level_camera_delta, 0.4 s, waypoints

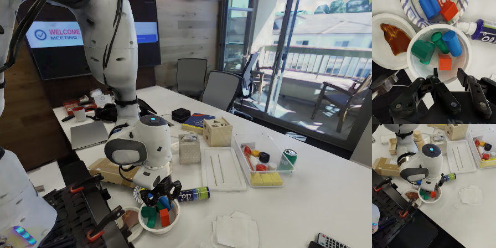R -93 554 437, 0 100 0, 95 0 33, 45. Camera 655, -1 46 89, 100 2 0

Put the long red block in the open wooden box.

R503548502501496499499
